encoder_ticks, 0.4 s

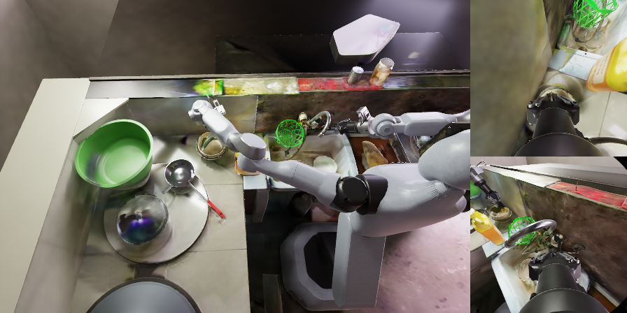R joints 29 56 -74 114 111 -24 35, 490 85 356, 50 50 -71, 71 -71 1, 0. L joints 149 26 -89 -33 -38 -17 69, 512 655 282, 23 -22 -95, -91 -38 -13, 6. Camera -320 594 1486, 50 -1 -87, -3 -100 0
2382,2680,1203,3348,3308,1777,2441,0,3742,2338,1030,1669,1619,1851,2837,6

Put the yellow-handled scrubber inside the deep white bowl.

2382,2680,1203,3348,3308,1777,2441,0,3759,2357,1064,1696,1579,1830,2826,30
